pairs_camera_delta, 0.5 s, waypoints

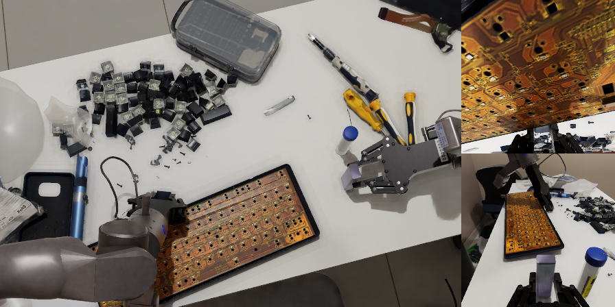R 198 34 1059, -94 27 22, -21 -94 27, 23. L -108 73 1079, 5 -21 98, -100 -9 3, 22. Camera 1076, 0 -27 -96

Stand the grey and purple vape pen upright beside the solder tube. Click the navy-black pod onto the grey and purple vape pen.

R: position x=+0 y=+0 z=+0 grip=-23 | L: position x=-1 y=-2 z=-1 rotation rx=-0.1 ry=+0.1 rz=-0.1 grip=-22
